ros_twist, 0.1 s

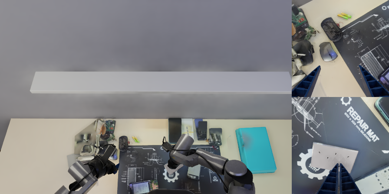R 373 -119 33, -1 1 -100, 72 -69 -1, 2. L 359 236 114, 47 -27 -84, -49 -87 0, 74. Camera 63 22 1362, 48 3 -87, 3 -100 -2

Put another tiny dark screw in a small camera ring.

right_twist: {linear: {x: 0.005, y: -0.044, z: -0.001}, angular: {x: 0.00, y: 0.00, z: 0.00}}
right_gripper: {position: 0.000}
left_twist: {linear: {x: 0.000, y: 0.000, z: 0.000}, angular: {x: 0.00, y: 0.00, z: 0.00}}
left_gripper: {position: 0.076}
